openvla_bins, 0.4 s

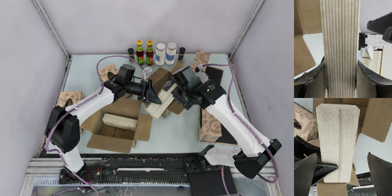R 119 -14 784, -8 -14 99, 75 65 16, 84. L 49 16 828, 94 21 28, 31 -8 -95, 42. Camera 951, -1 -50 -86

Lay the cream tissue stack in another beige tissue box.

127 127 127 129 126 128 255 128 128 128 128 128 128 94
